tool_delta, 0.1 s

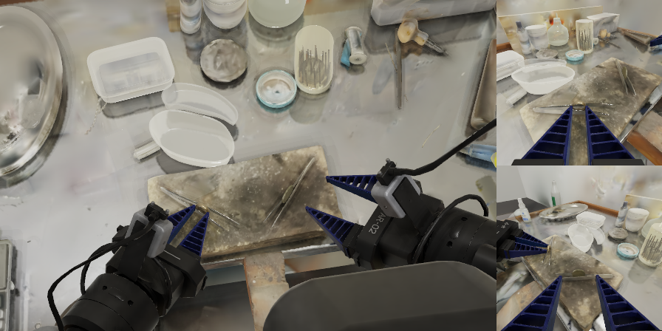R 92 890 404, -80 29 52, 54 0 84, 47. L -65 938 399, 48 27 83, 87 1 -50, 19. Camera 982, 0 89 45, 100 0 0

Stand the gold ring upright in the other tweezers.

R503499500500501500501 L501500501500500500481
